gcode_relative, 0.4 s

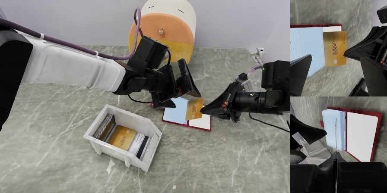R 332 -214 58, 50 67 -56, -18 -55 -82, 0. L 357 -148 78, 36 -75 -56, -17 -64 75, 91. Camera -14 -20 501, 66 -1 -75, 1 -100 3

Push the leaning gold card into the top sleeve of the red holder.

T1 G91 G1 X0.9 Y-0.6 Z0.2 A0.0 B0.0 C0.0 S0.0
T2 G91 G1 X0.0 Y0.0 Z0.9 A0.0 B0.0 C0.0 S91.6
